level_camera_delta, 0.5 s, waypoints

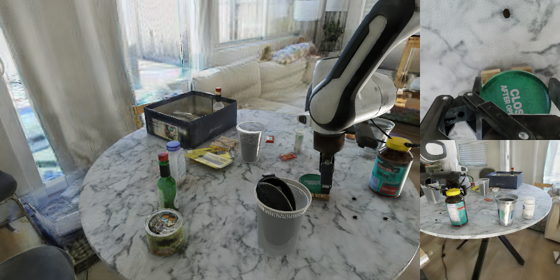R 308 460 617, 9 99 -5, -36 -1 -93, 79. Camera 499, -1 45 89, 100 3 0

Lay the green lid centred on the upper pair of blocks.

R498502503501498500460
